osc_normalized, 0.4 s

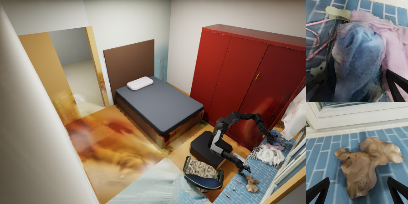R 683 -529 66, 88 -2 -48, -7 -99 -9, 99. L 688 294 24, 71 5 -70, 17 -98 10, 99. Base. Camera 663 -1976 1852, -62 50 -61, 63 78 0

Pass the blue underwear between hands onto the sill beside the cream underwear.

[-0.019, 0.006, 0.053, 0.000, 0.007, 0.003, -0.99, 0.000, -0.002, 0.000, -0.001, 0.000, -0.004, -0.98, 0.000, 0.000, 0.000]
